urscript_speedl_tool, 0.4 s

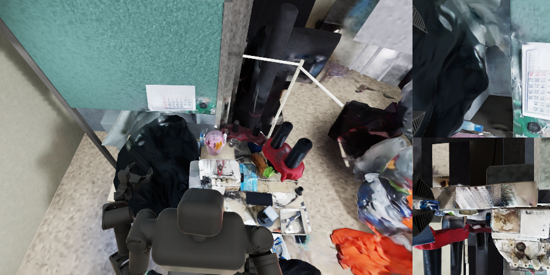R 265 1238 173, 11 0 99, 0 -100 0, 13. L -335 1044 522, 30 26 92, 95 0 -31, 94. Camera 1232, 1 83 56, 100 -1 0

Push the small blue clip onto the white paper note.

speedl(in_tool([0.000, -0.011, -0.002, 0.01, 0.01, 0.00]), a=5) # right
rq_move(93) # right
speedl(in_tool([0.000, 0.000, 0.000, 0.00, 0.00, 0.00]), a=5) # left
rq_move(0) # left
